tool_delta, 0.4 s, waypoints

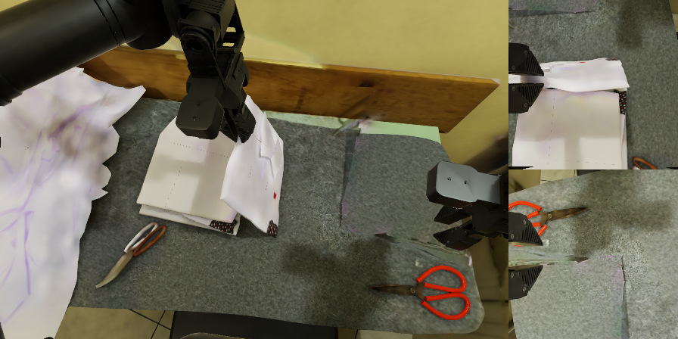R 345 563 118, 0 100 1, 26 -1 96, 25. L -27 520 289, 18 98 -4, -95 19 24, 9. Camera 758, 0 92 38, 100 0 0

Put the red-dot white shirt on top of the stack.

R500500500500500500502 L502595495495500500491
